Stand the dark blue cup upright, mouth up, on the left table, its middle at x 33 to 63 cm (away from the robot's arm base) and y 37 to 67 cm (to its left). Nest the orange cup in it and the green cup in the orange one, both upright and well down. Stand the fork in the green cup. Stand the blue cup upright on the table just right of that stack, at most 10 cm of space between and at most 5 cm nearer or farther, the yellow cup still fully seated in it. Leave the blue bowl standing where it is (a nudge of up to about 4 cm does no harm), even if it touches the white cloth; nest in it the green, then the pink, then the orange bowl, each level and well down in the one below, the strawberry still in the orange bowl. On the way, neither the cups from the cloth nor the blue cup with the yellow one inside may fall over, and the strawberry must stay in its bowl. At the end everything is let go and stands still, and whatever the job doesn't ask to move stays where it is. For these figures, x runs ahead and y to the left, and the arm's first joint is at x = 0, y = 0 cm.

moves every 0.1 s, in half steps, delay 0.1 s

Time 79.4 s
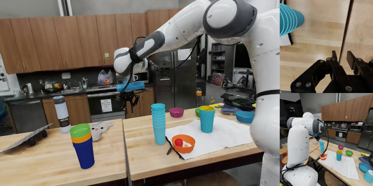C514 R480577442502600501403502475029e570482368

R576512547
R564508540
R566510541503496497500
R571510542
R576514547503496495500
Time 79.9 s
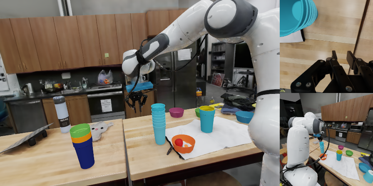C514 R492580451504600501403504475029e573482369

R566510539503496495500
R566510541503496495500
R569512543505494494500
R579514548505494494500
R566512541505494496500
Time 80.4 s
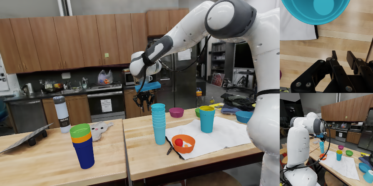C514 R504582458506600501403506476029e575481370

R571512542505496494505
R573512543505494494505
R580514547505494494500
R566512541505494494500
R568514541505494494500
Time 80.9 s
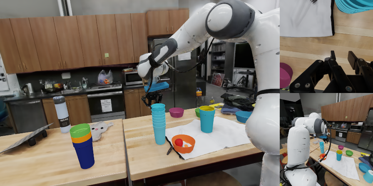C514 R517585466509600502403509476034e578482372

R571514542505494494500
R579518548505494494500
R566516541503494495500
R569518543503494495500
R569520544502494493500
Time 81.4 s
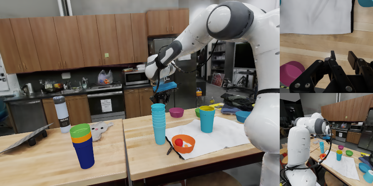C514 R531588473511599503404512476034e581482373

R577522549504494493500
R562520542503494495500
R565520546503494495500
R570520546503494495500
R578522552504494493500
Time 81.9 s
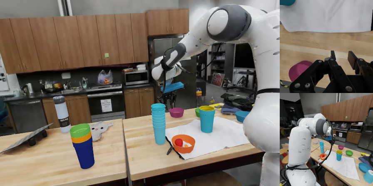C514 R544591480514599503404514476034e583483376

R563518546503494495500
R565520546503494495500
R568520549502494493500
R578520554502494493500
R565516550503494495500
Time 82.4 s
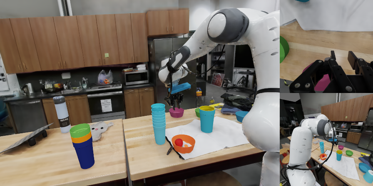C514 R558594485517599504404517476034e586484378

R566516554503494495500
R570518555502494493500
R577520559504494493500
R563518552502494493500
R568518553502494493500
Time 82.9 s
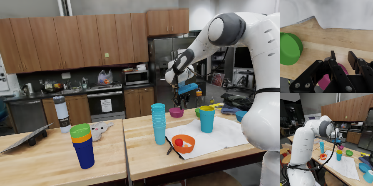C514 R572597492519598505405520476034e588486381

R570518555502494493500
R577518559502494493500
R568516553502494493500
R561516551502494493500
R551514546503494495500
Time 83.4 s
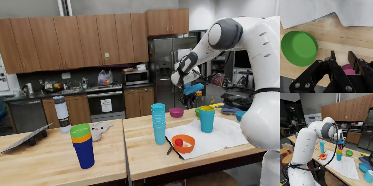C514 R585600497521598505405522476034e591489385

R544512543503494495500
R538510539503494495500
R533508536502494493500
R528508533502494493500
R519506530501494496500
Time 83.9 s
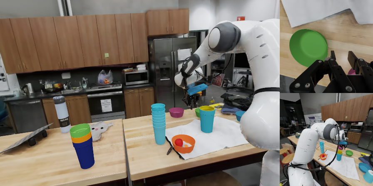C514 R592602501523597506406523476034e593491388

R519504528501494496500
R520504527501494496500
R523504529501494496500
R525506528501494496500
R520506527501494496500
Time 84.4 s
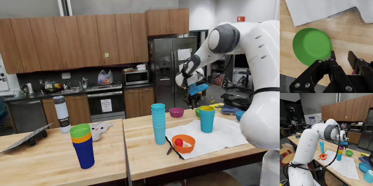C514 R595602503523597506406524476034e593492389

R515504525501496496500
R511504522501496496500
R508502521501494496500
R507502519501494496500
R507500519501494496500
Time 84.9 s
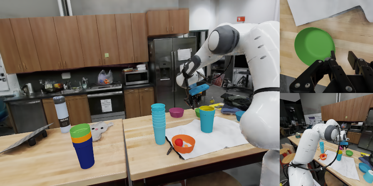C514 R596603504523597506406524476034e593493390

R504502515
R503502512
R500502506
hold
hold
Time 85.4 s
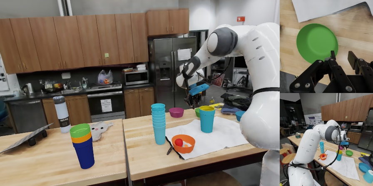C514 R597603506525597507407526474034e593494391

hold
R501498498
R501498498
R501498496
R499498496
R499498496
R499498496
R499498496
R499498496
R499498496
R499498496
R499498496
R499498496
R499498496
R499498496
R501504498
R503512497
R508528500
R511542501
R511544503
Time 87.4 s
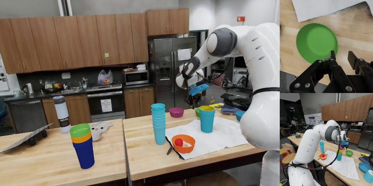C514 R597604506525597507407526474034e593495391

R510546507
R512542511
R510538514
R510536514
R510532514
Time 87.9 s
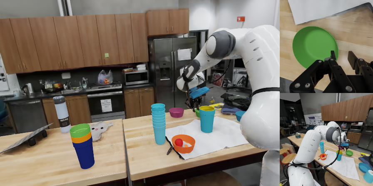C514 R598609505525597505407526474034e593496393

R510532514
R510532514
R508528514
R506524513
R506518513
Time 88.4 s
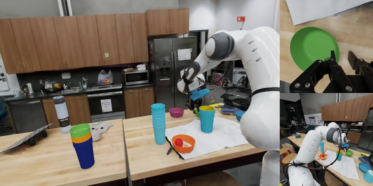C514 R599613505525597505407526473034e593498394

R506516513
R506514513
R506514513
R505512511
R504510507
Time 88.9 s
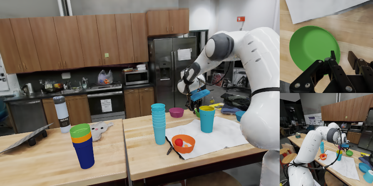C514 R600614506525597506407526473034e593498395

R502504506
hold
R497498503502502501467
R497496503501502502467
R498498501500500500469
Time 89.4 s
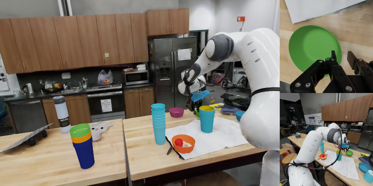C514 R600615507525597507407526474026e594499395

R498498501500500500480
R499498498500500500490
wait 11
R499488498
R499478498
R512456490
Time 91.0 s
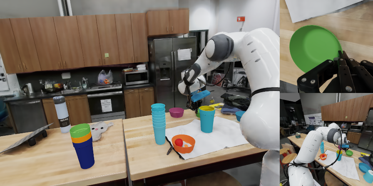C514 R600614507525597508407526474003e594499395

R522438483
R550426465
R574420445
R584434432
R586448425
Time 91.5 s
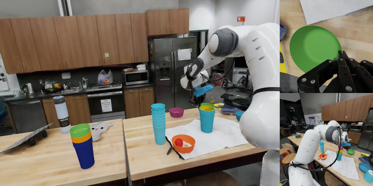C514 R607604506526596509407527476003e596494390

R580462425495498504497
R552478441495498504497
R550482444
R555484446
R567484443499496504497
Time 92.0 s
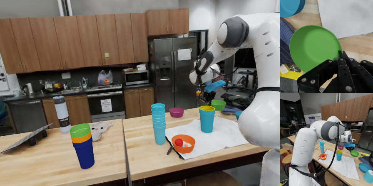C514 R622597497527596507407528476003e600487382

R552486456502496506497
R555488453502496506497
R558492450502496506497
R567492445
R552494456
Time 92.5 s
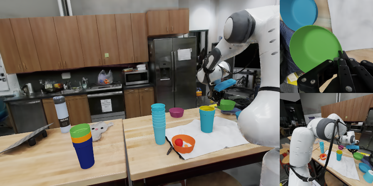C514 R634595489527596506407527476003e602483377

R556496455
R557498454
R561500451
R550500458
R543500462
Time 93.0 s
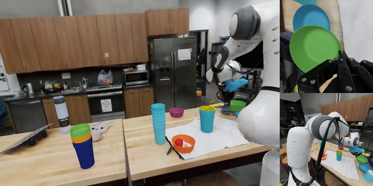C514 R646595481526596506407527475003e605481373

R535500469
R531500472
R528500475
R523500479
R518500482
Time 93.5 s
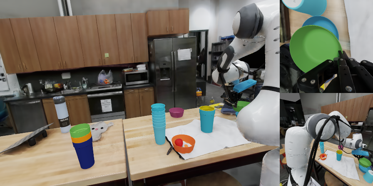C514 R654596477526596506407527475003e607480371

R514500485
R514500485
R514498485
R514498485
R511498488
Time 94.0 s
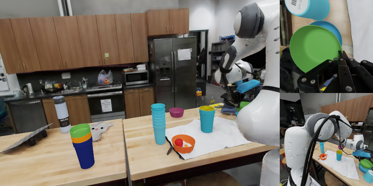C514 R657597475526596506407527475003e607480370

R506496492
R503496495
R499496496
R499496496
R499496496
R501496496
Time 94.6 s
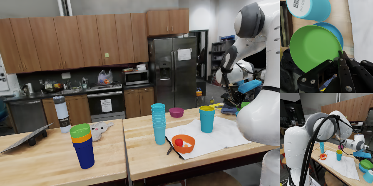C514 R658597474525597507407526475003e608480370

R501498496
hold
hold
hold
hold
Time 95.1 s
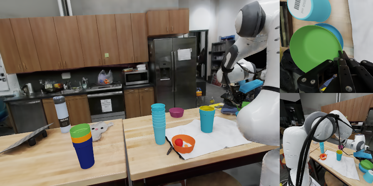C514 R658596473524597508407525474003e607479369

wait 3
R501508502
R501516502
R501534504
R503548503
R504546505
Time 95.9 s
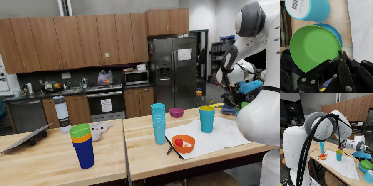C514 R658598473524597508407525474003e607479369

R504546507
R505540509
R505536509
R505532509
R505530509
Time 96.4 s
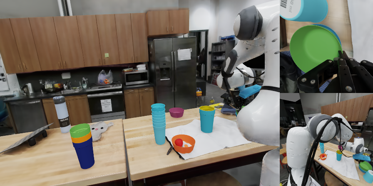C514 R658604473523597508407525473003e608481372

R505528509
R506528507
R506526507
R506522507
R504516507
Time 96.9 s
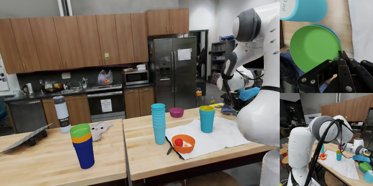C514 R658608473523597508407524473003e609482374

R504512507
R504510507
R504510507
R504510507
R504508507
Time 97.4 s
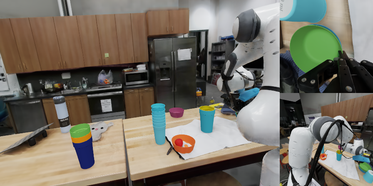C514 R658609473523597508407524474003e609483375

R506506507
R506502507
R506500507
R504498505
R503498503
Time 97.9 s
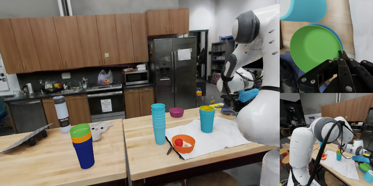C514 R658610474524597508407525474003e609484376

hold
hold
hold
R499494496499500498523
R499490496499500498523
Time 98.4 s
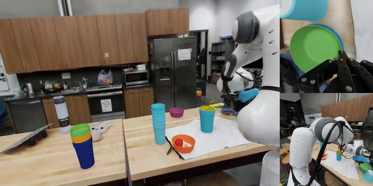C514 R658610474525597508407526474004e609484376

R499490496498500501521
R497490497498500501512
R496492495
R496494493
R495496491
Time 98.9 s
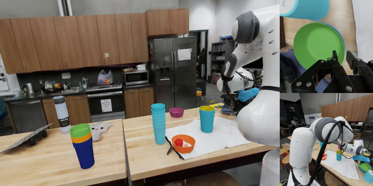C514 R659609475525596508407527474027e609484376

R495496491
R496496493
R496494495
R496494495
R497494497
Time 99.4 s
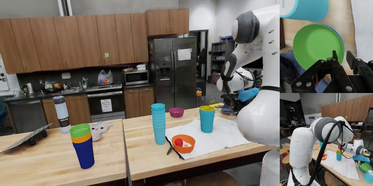C514 R659609474525597507407526474027e609484376

R497496497
R497500497
R497502497
R497502497
R497502497
R497502497
R497502497
hold
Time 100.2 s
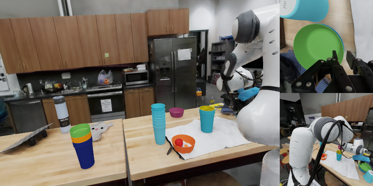C514 R658608474525597507407526474027e609483375

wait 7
R498492501
R494480502
R474468505
R457456508
R434460517
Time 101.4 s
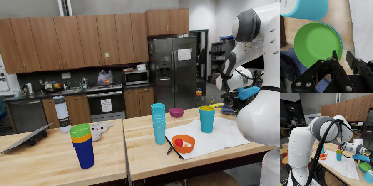C514 R657606475525597508407526474027e608482374

R417466524
R420478525
R419490530
R420496534500506500500
R420500540499506498500
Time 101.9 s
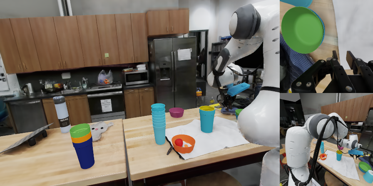C514 R642601479524597508407525472027e604480372

R444500535499506498500
R445502539499506496500
R442504544497506497500
R433508551497504497500
R449510546499504496500
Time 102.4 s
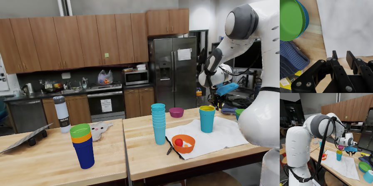C514 R627600483523597508407524473027e600481373

R446512549499504496500
R442512550498506494500
R433510555498506494500
R447510549498504494500
R446510549498504494505
